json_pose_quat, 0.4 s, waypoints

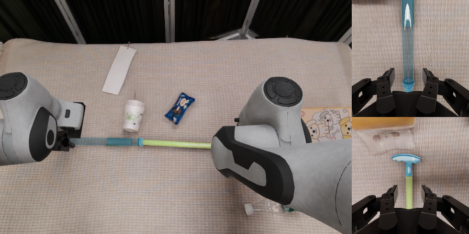R 386 -194 103, 0 0 -100, -100 -1 0, 42. L 372 320 83, 0 1 -100, -100 -4 0, 50. Camera 158 -18 852, 36 3 -93, 7 -100 0
{"right": {"position": [0.386, -0.194, 0.103], "rotation": [0.002, -0.711, 0.703, -0.001], "gripper": 0.042}, "left": {"position": [0.372, 0.320, 0.083], "rotation": [0.002, -0.721, 0.692, 0.003], "gripper": 0.050}}

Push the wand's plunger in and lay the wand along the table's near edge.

{"right": {"position": [0.389, -0.195, 0.024], "rotation": [0.001, -0.714, 0.700, -0.001]}, "left": {"position": [0.373, 0.321, 0.024], "rotation": [0.002, -0.724, 0.690, 0.002]}}
